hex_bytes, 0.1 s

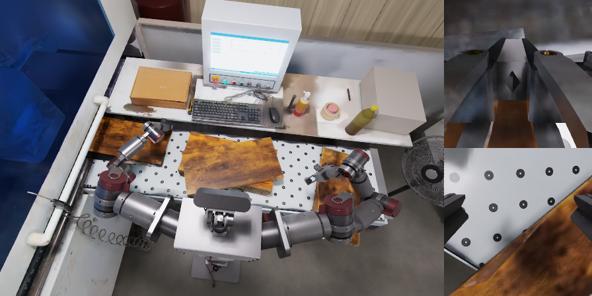R 514 1177 459, 2 94 33, 82 -21 53, 82. L -333 1349 866, 13 84 53, 97 0 -24, 0. Camera 1379, 2 89 46, 100 -2 0

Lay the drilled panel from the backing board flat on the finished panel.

80080080080080080000C7B881D7D37F77AF7FFFFF
